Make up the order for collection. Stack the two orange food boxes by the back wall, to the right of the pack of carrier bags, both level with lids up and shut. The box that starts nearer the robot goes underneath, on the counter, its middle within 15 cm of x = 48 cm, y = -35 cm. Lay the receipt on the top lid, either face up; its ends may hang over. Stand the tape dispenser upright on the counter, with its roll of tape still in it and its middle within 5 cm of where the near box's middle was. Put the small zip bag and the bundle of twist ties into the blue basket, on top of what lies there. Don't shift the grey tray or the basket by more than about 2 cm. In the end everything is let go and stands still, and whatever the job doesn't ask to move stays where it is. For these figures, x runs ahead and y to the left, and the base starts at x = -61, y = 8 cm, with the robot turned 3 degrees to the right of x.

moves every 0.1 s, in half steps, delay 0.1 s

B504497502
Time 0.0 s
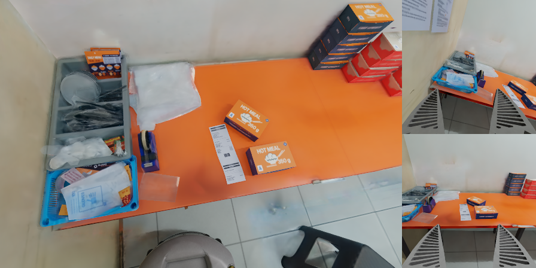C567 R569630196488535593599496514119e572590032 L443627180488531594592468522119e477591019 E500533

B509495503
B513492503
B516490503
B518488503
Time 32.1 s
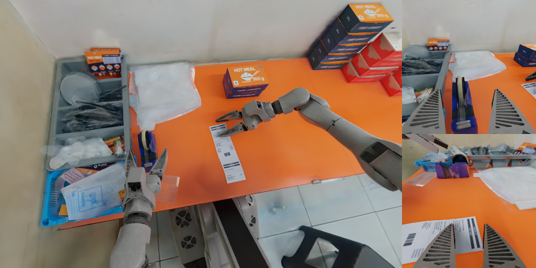C567 R536692336419558489485498599055e628614270 L468663300494546589600500507113e509623150 E500533

R502500499500500500460
R501500498498500499478
R502502499498500499486
R503504497499500498492
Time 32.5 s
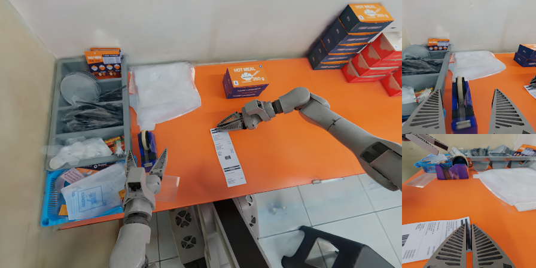C567 R536691337419558489485499599008e628614270 L468663300494546589600499507113e509623150 E500533

R503504497501500498492
R503504497501498498492
R502504499
R502504499
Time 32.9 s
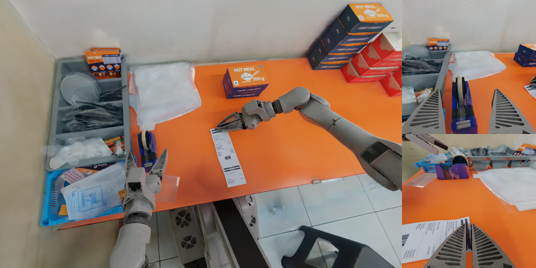C567 R536691336419558489485499599008e628614270 L468663300494546589600499507113e509623150 E500533

R502504499
R502504499
R502504499
R504492501500504500492
R503482505500506500492
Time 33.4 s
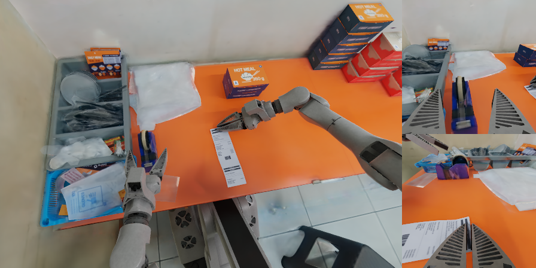C567 R536691336419558489485499599008e629614270 L468663300494546589600499507113e509623150 E500533

R506454516500516500492
R504426528502524501492
R514418539500534500492
R519416551500542500492
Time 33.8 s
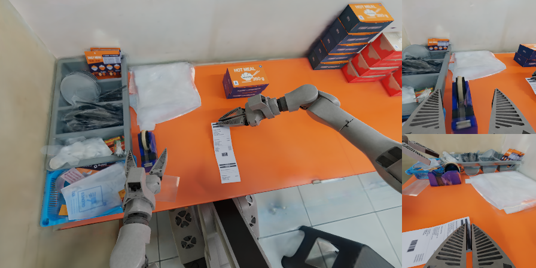C567 R536680341419558500499498600008e639614266 L468663300494546589600499507113e509623150 E500533

R522428560501548498492
R524438567498552499492
R523444571498552499492
R521446573498552499492
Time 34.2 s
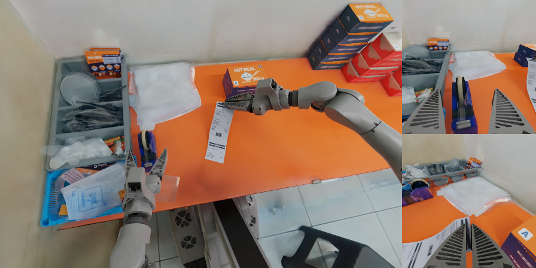C567 R541665357424558529535498594008e647613261 L468663300494546589600499507113e509623150 E500533

R514444573500552500492
R512444572499552502492
R512440572499552502492
R510438574499552502492
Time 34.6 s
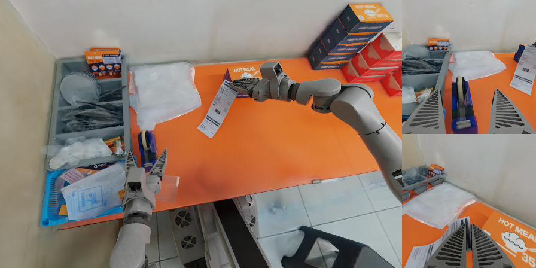C567 R546656373439558554565497576008e642617260 L468663300494546589600499507113e509623150 E500533

R522440575499552504492
R535446573500550506492
R563474556501542504492
R588496542499534502492
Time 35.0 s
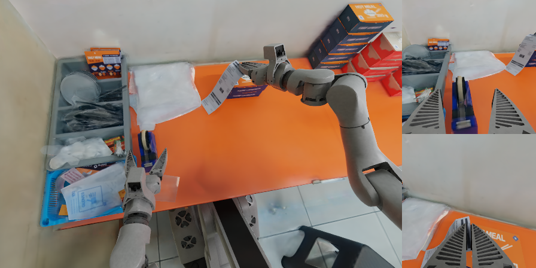C567 R555646391466558574590498543008e619621262 L468663300494546589600499507113e509623150 E500533

R608518529500526500492e520506489
R611528519500520500492e544506484
R613530518500518500492
R605530518500516500492
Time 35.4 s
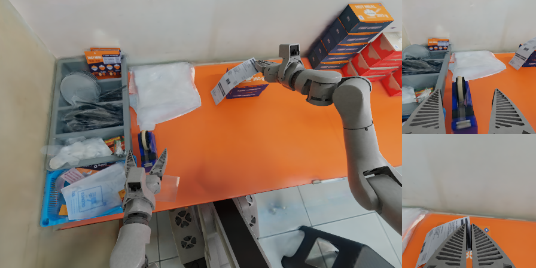C567 R575649397480558579596498526008e620622260 L468663300494546589600499507113e509623150 E500533

R586530512500512500492
R578530512500510500492
R564528510502508501492
R557526510502506501492
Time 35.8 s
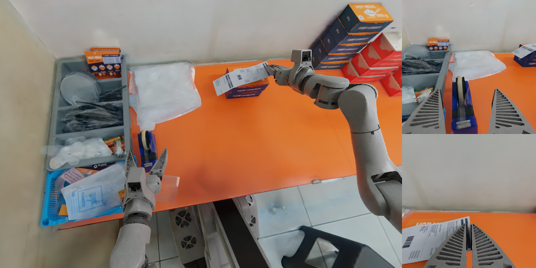C567 R591656399485558580598499519008e626623257 L468663300494546589600499507113e509623150 E500533

R540516507
R531506507
R517498505
R512494503
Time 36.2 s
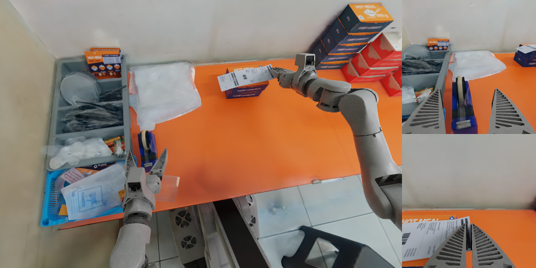C567 R597660400486558580598499518008e629623255 L468663300494546589600499507113e509623150 E500533

R507492504
R507490504
R507490504
R507490504
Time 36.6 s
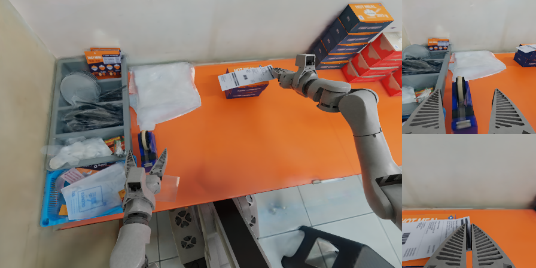C567 R598661400487558580598499517008e630623255 L468663300494546589600499507113e509623150 E500533

R503492503
R501494502
R502496501
hold
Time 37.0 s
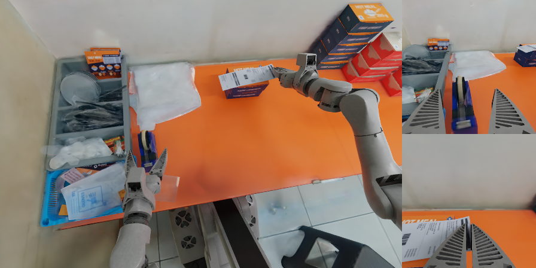C567 R598660401487558580599499517008e630623255 L468663300494546589600499507113e509623150 E500533

hold
hold
hold
R500500500500500500528 L496508505498494499469
R500498500500500500528 L493514509496490501469
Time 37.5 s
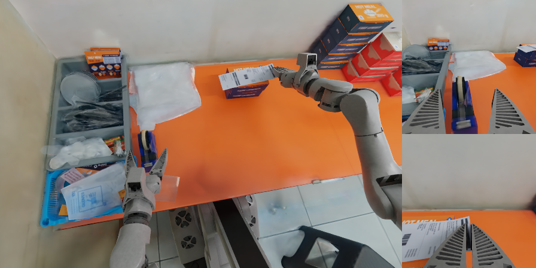C567 R598660401487558581599499517011e630623255 L467664300494546589600499508104e510624151 E500533

R507492491500500500521 L488528519492480500486
R511486484 L482540528490472499500
R521482462 L482546534492476498500e507520548
R530474446 L483548537496482499500e492518541
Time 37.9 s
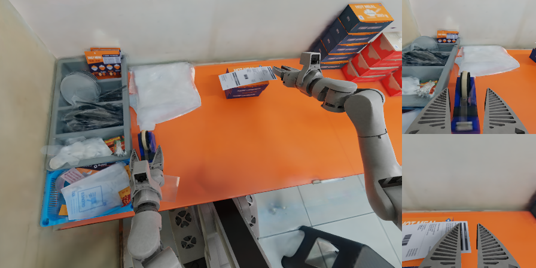C567 R600656399487557581599499517034e632624253 L465671304481551584597500522080e514626157 E500533

R538480426502490501500 L491544533498490499500
R541488410506482502500 L497534532
R551500390508474500500 L500520527e476506512
R553510376510468501500 L498510520e472504504
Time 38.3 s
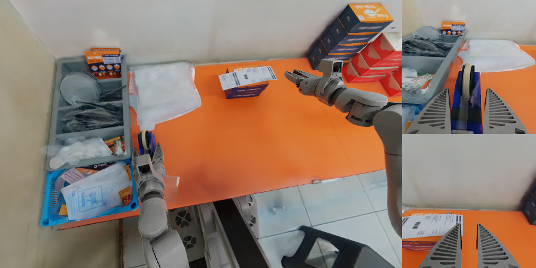C567 R609649385479553582597500524034e644623240 L462681309476553581596500529080e512629163 E500533

R549520381508468500500 L499502512
R542526391506472500500 L502494509
R530520423504482499500 L504492507
R519520447500490500500 L505492506
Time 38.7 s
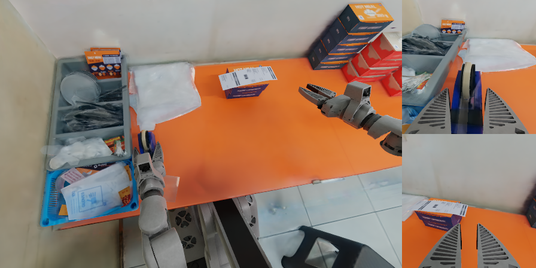C567 R618648365462545581590498543034e662616215 L462682310475553581596500529080e509629163 E500533

R509514476 L503492505e487500496
R507510491 L503492505e485500496
R502504499 L499496502
R502504499
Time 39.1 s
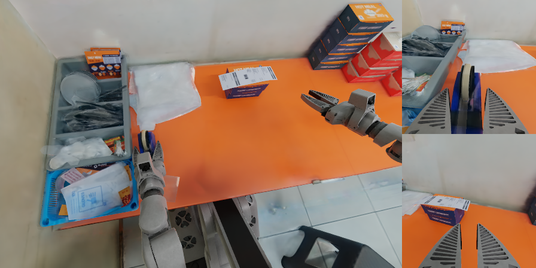C567 R620650361459545579589498546034e664614210 L462682311475553581596500529080e508629163 E500533

R502504499
R502504499
hold
hold
hold
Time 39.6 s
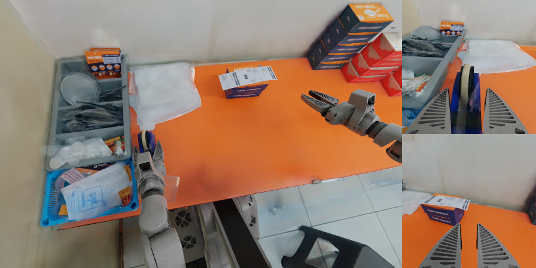C567 R620650360459545579589498546034e664614210 L462681311476553582596500529080e507629163 E500533

hold
L500500500500500500460
L500500500500500500460
L502500501500502500460
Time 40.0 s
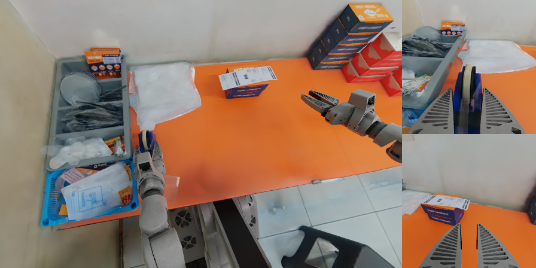C567 R620650360460545579589498546034e664614210 L462681311475552581596500529064e507629163 E500533

L502500501500502500460
L502500501500500500460
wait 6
L504492499
L509484498500502500490
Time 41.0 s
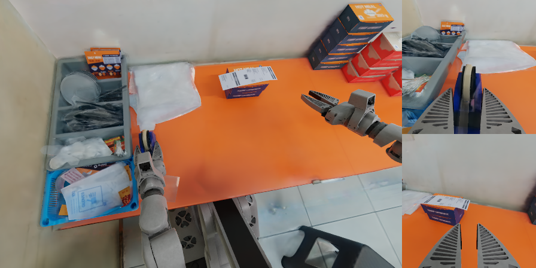C567 R620650360460545579589498546034e664614210 L463681311476553582596500528064e507629163 E500533

L515462498500506500490
L523444498500508500490
L548446499501514502490
L568458497501518502490
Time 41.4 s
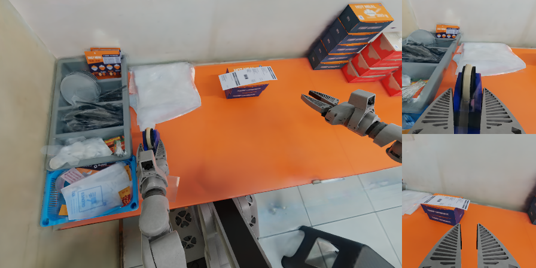C567 R620650360460545579589498546034e664614210 L468674311480553583597499524064e506628161 E500533

L600480491499526502490
L619492491499532502490
L632498490499534502490
L627494493501534502490
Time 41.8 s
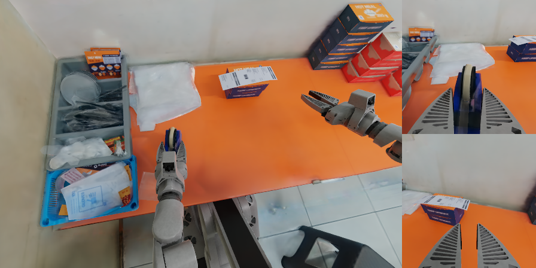C567 R620650360460545579589498546034e664614210 L491671310497553584600499504064e503627157 E500533

L629494493501534502490e459492490
L627494493503534503490
L629492493504536501490
L631494494502536501490
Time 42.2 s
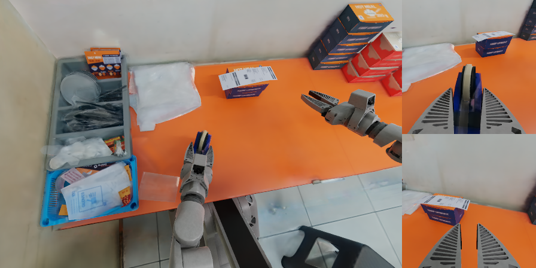C567 R620650360460545579589498546034e664614210 L520671308518553583598499479064e496625156 E500533

L630494498501534502490
L625496499501534502490
L623498498501534502490
L621498499501534502490
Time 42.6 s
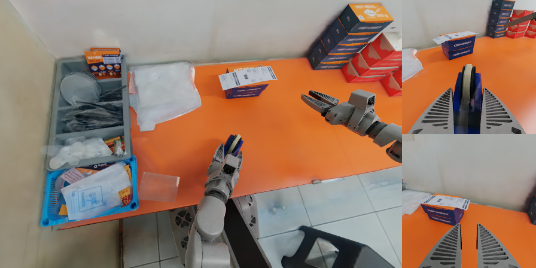C567 R620650360460545579589498546034e664614210 L549671305539553575589498455064e491627164 E500533

L625496501501534502490
L622496504503532503490
L611496505503530503490
L598498507504526501490
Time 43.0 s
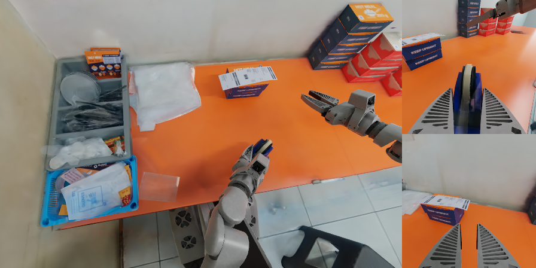C567 R620650360460545579589498546034e664614210 L574671303555553565577498436064e490630176 E500533

L572504510504520501490
L553510511504514501490
L530520511502508501490
L521526508502506501490
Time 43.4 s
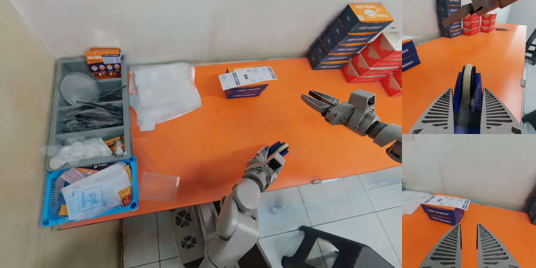C567 R620650360460545579589498546034e664614210 L591675303564553556566499425064e491631188 E500533

L513524506
L509516505
L504508507
L505504506
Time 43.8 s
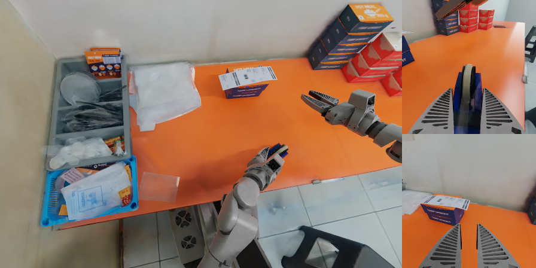C567 R620650360460545579589498546034e664614210 L593681303564554554564500424064e491632189 E500533

L505498504
L501496502
L501496502
L501496502
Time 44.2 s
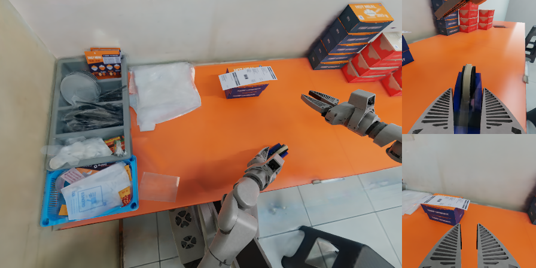C567 R620650360460545579589498546034e664614210 L594681303565553554564500424064e491632189 E500533

L501496502
L501496502
L501496502
L499496502
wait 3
L499498502501500498530
L499496502501502498530
L493490494500500500527
L483486487499498502506
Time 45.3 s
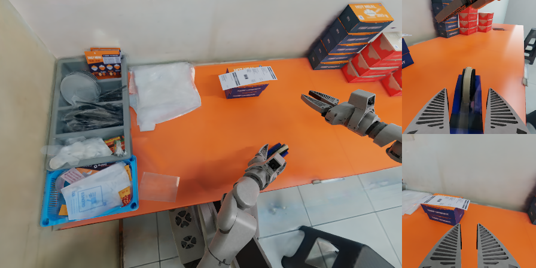C567 R620650360460545579589498546034e664614210 L594679304566552555564500423090e491632189 E500533

L470466475498496501500
L457450467498494501500
L448444464499490502500
L440444462499488502500
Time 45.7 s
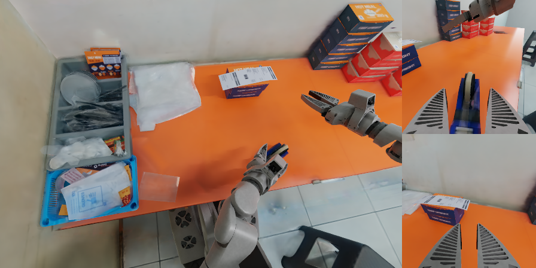C567 R620650360460545579589498546034e664614210 L588669300564551557567500426093e489631183 E500533

L417462472499482502500
L397480483499476502500
L381496488498470501500
L370502490498466499500
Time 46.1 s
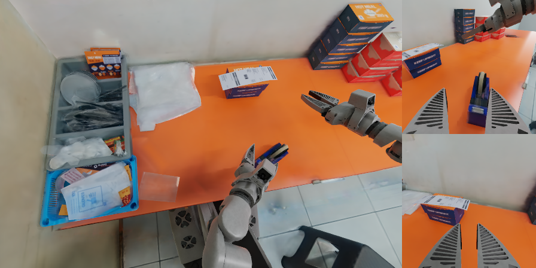C567 R620650360460545579589498546034e664614210 L573660297557550565575501434093e486628172 E500533

L370502490501466498500
L374500491501466498500
L373500493501466498500
L373500495501466498500
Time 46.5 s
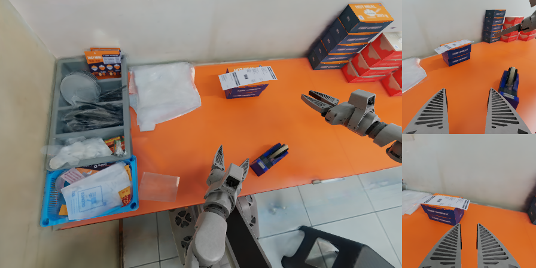C567 R620650360460545579589498546034e664614210 L541659298535549579591503458093e489622152 E500533

L370500496501464498500
L370498498501464496500
L369496500501464496500
L369496500502464499500
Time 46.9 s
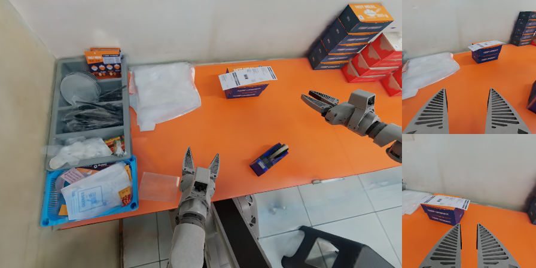C567 R620650360460545579589498546034e664614210 L517658298517548586598502479093e496618143 E500533

L366496501502464499500
L365498501503464497500
L366502501501466496500
L368504502501466498500
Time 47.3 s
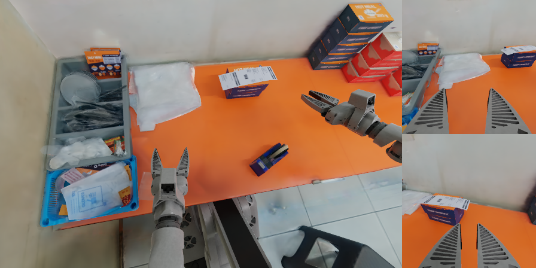C567 R620650360460545579589498546034e664614210 L485656298492546589600502508093e505618142 E500533

L370508504502466499500
L370512504503466497500
L384512504503468497500
L403514505502472499500
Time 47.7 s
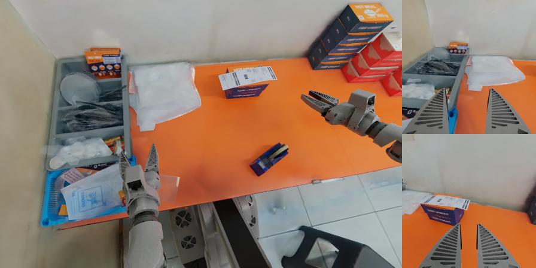C567 R620650360460545579589498546034e664614210 L458657299471544585595501532093e509622149 E500533

L434514504501482498500e492514527
L458508502501490498500e483508514
L481508501
L494508498
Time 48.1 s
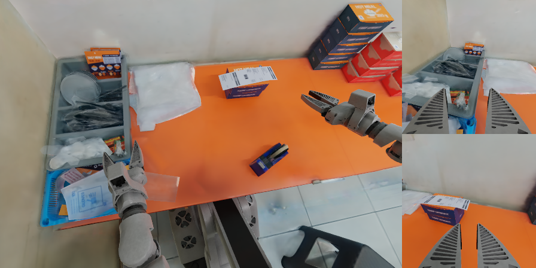C567 R620650360460545579589498546034e664614210 L445658300462543582590500543093e509625154 E500533

L501508498
L501508498
L501508498
L501508498
L501506498
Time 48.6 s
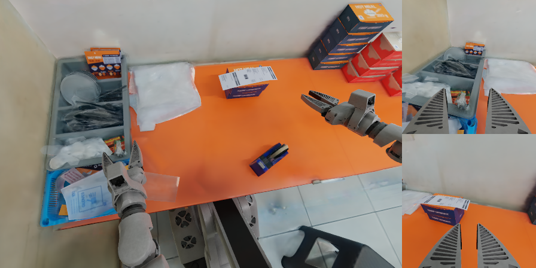C567 R620650360460545579589498546034e664614210 L445658300461543581590500543093e509625154 E500533

hold
hold
hold
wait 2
L498504499500500500461
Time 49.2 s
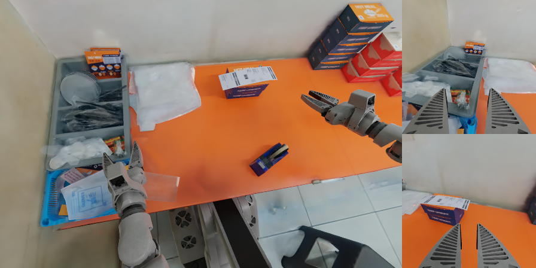C567 R620650360460545579589498546034e664614210 L445659300462544581590500543093e509626154 E500533

L496508501500500500461
L491514504500500500481
L486518506
L483524508
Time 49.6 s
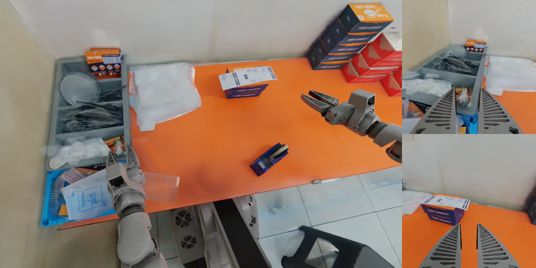C567 R620650360460545579589498546034e664614210 L443662299461545581590500543052e508626155 E500533

L483526508e480500498
L485522508e480498496
L484516506
L490508505
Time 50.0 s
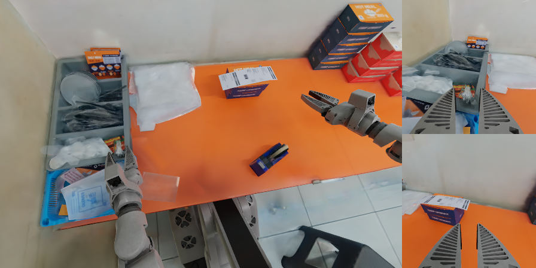C567 R620650360460545579589498546034e664614210 L440668300462545581590500543053e506626155 E500533

L494504505
L497498503
L499496502
L501494504
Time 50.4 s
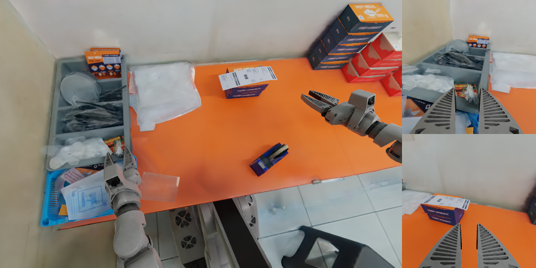C567 R620650360460545579589498546034e664614210 L439670300461545581590500543053e505626155 E500533

L501494502
L501496502
L501496502
L501496502
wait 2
L502498501502500501460
